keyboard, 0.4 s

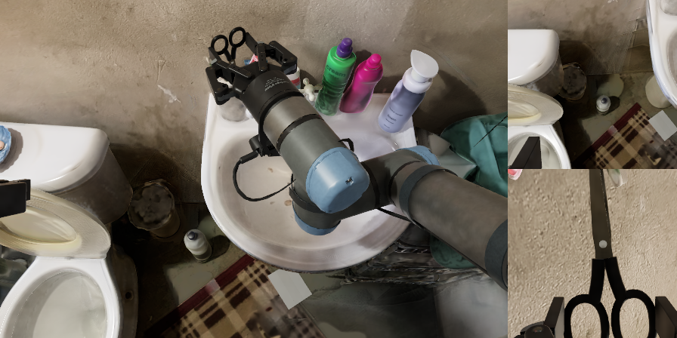R -49 512 435, -48 18 86, -88 -5 -48, 60. L -285 373 143, 2 89 45, 100 1 -7, 88. Camera 784, -2 92 39, 100 2 0

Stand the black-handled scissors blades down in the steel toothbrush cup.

R> d3 f13 w11 x40
